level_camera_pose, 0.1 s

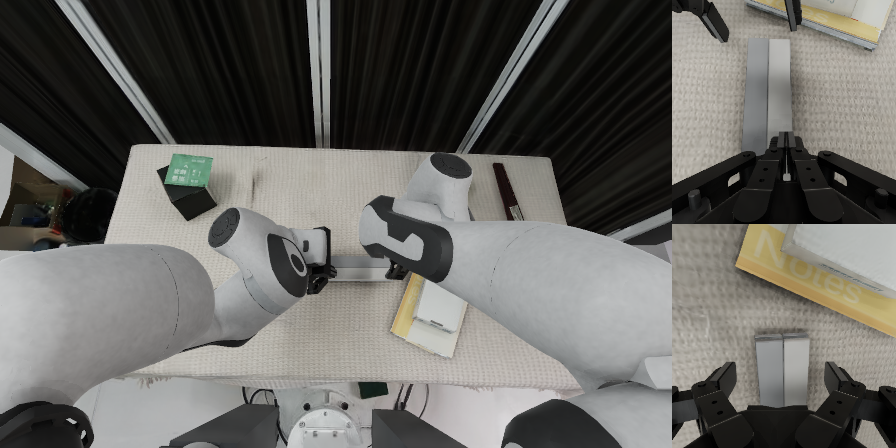R 140 810 225, -16 96 -21, -1 -21 -98, 78. L 1 801 192, 50 87 0, 0 -1 -100, 1. Camera 863, 2 93 36, 100 -2 0
R535702306484596479499479402078 L500700298550587500500499400001

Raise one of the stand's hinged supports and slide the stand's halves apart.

R535701306483596479500479402078 L501701299550586499500499400000
